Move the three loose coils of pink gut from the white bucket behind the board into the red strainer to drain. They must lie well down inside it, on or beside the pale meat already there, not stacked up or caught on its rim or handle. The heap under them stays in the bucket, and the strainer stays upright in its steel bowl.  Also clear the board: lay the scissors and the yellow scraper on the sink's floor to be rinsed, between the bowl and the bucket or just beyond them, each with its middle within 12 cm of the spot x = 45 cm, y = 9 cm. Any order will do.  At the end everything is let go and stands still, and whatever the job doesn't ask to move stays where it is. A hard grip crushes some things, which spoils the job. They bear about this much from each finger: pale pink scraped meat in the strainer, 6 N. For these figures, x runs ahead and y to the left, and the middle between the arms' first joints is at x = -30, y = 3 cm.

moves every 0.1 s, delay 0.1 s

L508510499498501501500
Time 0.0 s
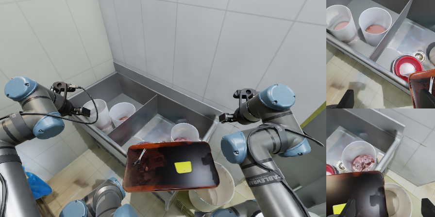C546 R582638363504589545600498495087 L400637372504588547600499493087

L515520497497502502500
L528536495494504503492
L534544493492505503492
L543554492490506504486
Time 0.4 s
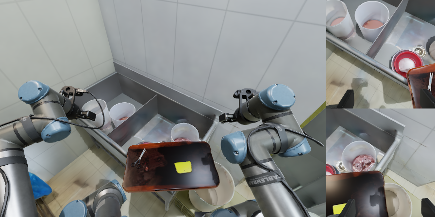C546 R582638363504589545600498495087 L409648371504591541599501488080

L546558491490506504493
L548561490490507504487
L548561490489507503493
L548561491489507503488
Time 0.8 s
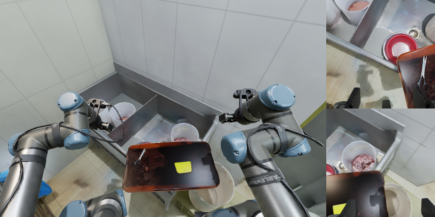C546 R582638363504589545600498495087 L426669368503596528598503480066

L548561491489507503494
L548561491489507503488
L548561490489508503493
L547561491489507503488
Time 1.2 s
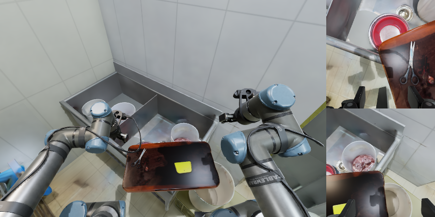C546 R582638363504589545600498495087 L443691366502599514596503471055

L545562491490507502494
L537563493491505502491
L530562493493505501500
L519556496495503501500
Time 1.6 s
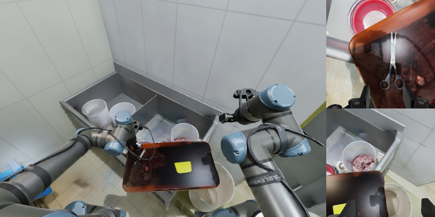C546 R582638363504589545600498495087 L457714364500600502593501463046

L512550497497502500500
L505538499
L503531499
L501516500
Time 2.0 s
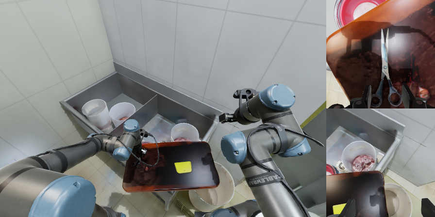C546 R582638363504589545600498495087 L460729363500600500592500461045

L501508500
hold
hold
L499510498
L498521497
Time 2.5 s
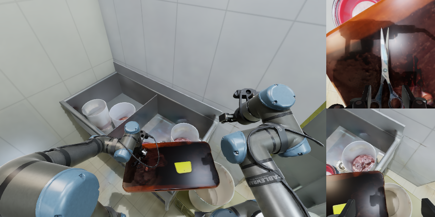C546 R582638363504589545600498495087 L460731363500600500592500461045

L498526496
L498521498
L499511499
L499505500
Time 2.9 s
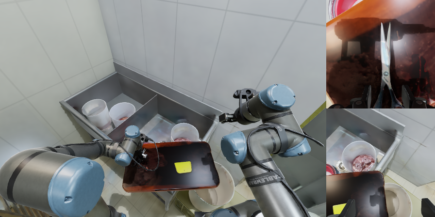C546 R582638363504589545600498495087 L460739362500600500592500462045

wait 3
L500501500
hold
L500502500
hold
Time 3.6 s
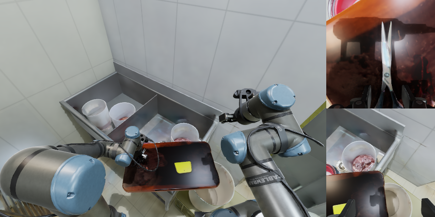C546 R582638363504589545600498495087 L460740362500600500592500462045

hold
L500501500
L500502500
L500502500
hold
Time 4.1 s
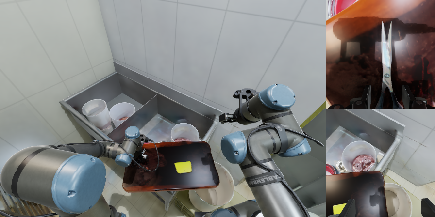C546 R582638363504589545600498495087 L460740362500600500592500462045

L500501500
hold
L500502500
hold
L500500500
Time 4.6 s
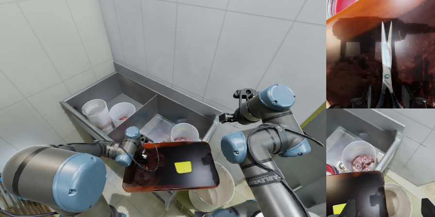C546 R582638363504589545600498495087 L460741362500600500592500462045

L500500500
L500499500
L500498500
hold
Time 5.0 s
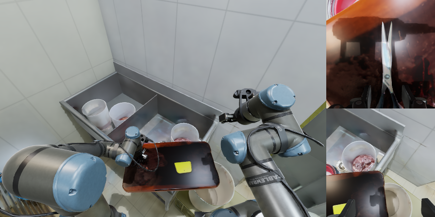C546 R582638363504589545600498495087 L460741362500600500592500462045

L500498501
hold
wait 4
L500498500500500500460
L500496500500500500460
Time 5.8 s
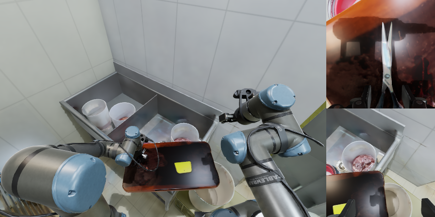C546 R582638363504589545600498495087 L460740362500600500592500462045

L500496500500500500460
L500498500500500500470
L500500500500500500478
L500500500500500500478
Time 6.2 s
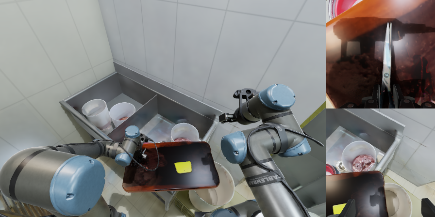C546 R582638363504589545600498495087 L460739362500600500592500462022

L501487502500500500478
L501474504
L503463524
L505462541
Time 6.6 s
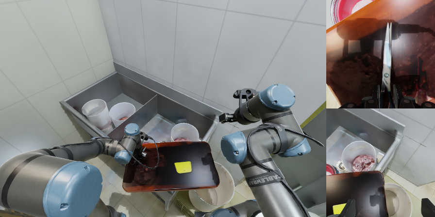C546 R582638363504589545600498495087 L460732364500600500592500461022

L508473564498500500490
L509486571
L510506578497500500490
L510515576498500500490
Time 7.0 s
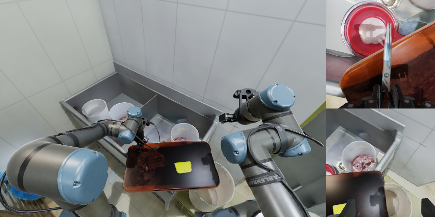C546 R582638363504589545600498495087 L462724389500600498592499462022

L511529573
L511534571498500500490
L512545565
L512550562
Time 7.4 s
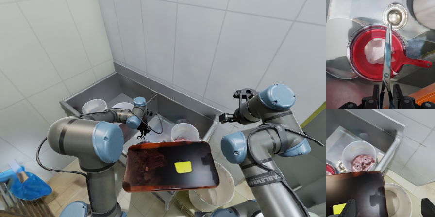C546 R582638363504589545600498495087 L465736416501600496592498462022

L512559554
L512562551501499500490
L513566546
L513567545501498500490
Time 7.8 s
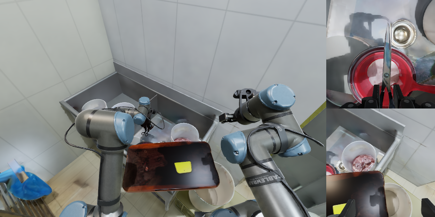C546 R582638363504589545600498495087 L469757435501600497593498462022

L513568545
L512569544501498501490
L512570541502499501490
L511571538
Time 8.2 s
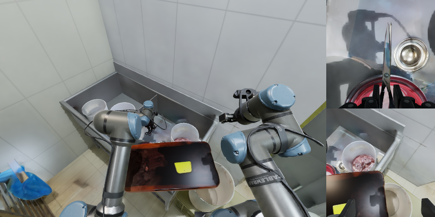C546 R582638363504589545600498495087 L472781452500600498593499464022

L507574532501501500490
L505577527
L501575516501502500490
L499569510
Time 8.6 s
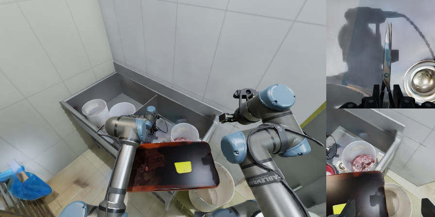C546 R582638363504589545600498495087 L474808462500600499593500463022

L497559502
L498550501500501500490
L499537499
L499529499
